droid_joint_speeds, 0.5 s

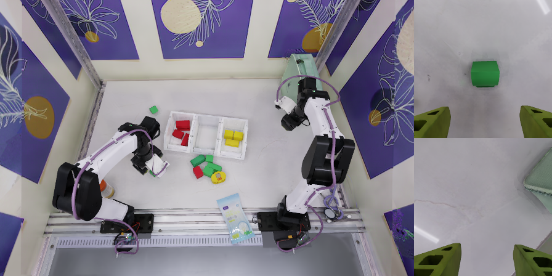R joints -9 99 84 -57 0 -50, 381 -372 135, 29 -5 -96, 63 -75 23, 40. L joints -21 82 56 -65 1 110, 215 222 84, -1 0 -100, -77 64 1, 55. Camera -164 -11 946, 50 0 -86, -1 -100 -1

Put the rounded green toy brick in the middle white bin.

[0.00, 0.00, 0.00, 0.00, 0.00, 0.00, 0.57, -0.01, 0.17, -0.33, 0.50, -0.01, -0.02, 0.40]
